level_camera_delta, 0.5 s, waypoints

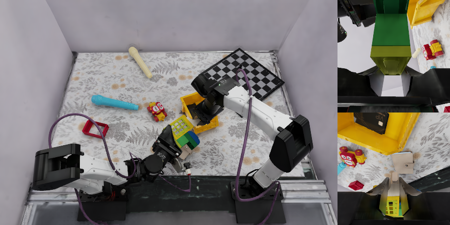R 108 802 423, -7 98 19, 62 19 -76, 21. L -10 779 368, 52 14 84, -27 96 1, 32. Camera 950, -1 87 50, 100 1 0

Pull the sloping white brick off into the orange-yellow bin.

R525499528503486499479 L501499500500499499468
